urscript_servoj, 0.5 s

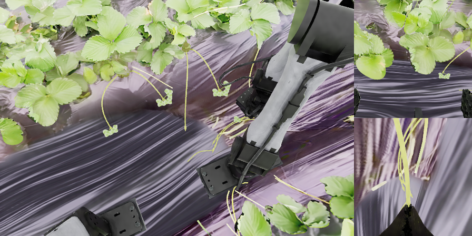R joints -45 121 30 2 0 27, 147 -344 360, 0 -2 -100, -96 -29 0, 2. L joints 12 78 98 -84 6 10, 278 234 806, 46 0 -89, 1 -100 1, 94. Camera -8 -16 1127, 30 -12 -95, -41 -91 -1
servoj([-0.7891, 2.1109, 0.5222, 0.0349, -0.0017, 0.4733]) # right
rq_move(249) # right
servoj([0.2105, 1.3549, 1.7155, -1.4606, 0.1001, 0.1675]) # left
rq_move(0) # left

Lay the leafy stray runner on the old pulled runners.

servoj([-0.7949, 2.5242, 0.6167, 0.3757, 0.0100, 0.5794]) # right
rq_move(255) # right
